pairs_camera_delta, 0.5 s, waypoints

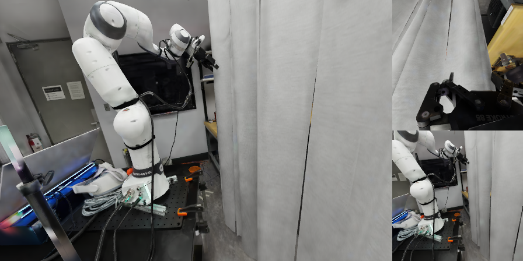R 130 -402 935, 77 56 30, -20 -24 95, 87. Camera 468, -13 -95 -28

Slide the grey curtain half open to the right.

position x=+23 y=+28 z=-115 rotation rx=+1.2 ry=+0.9 rz=-0.9 grip=-1
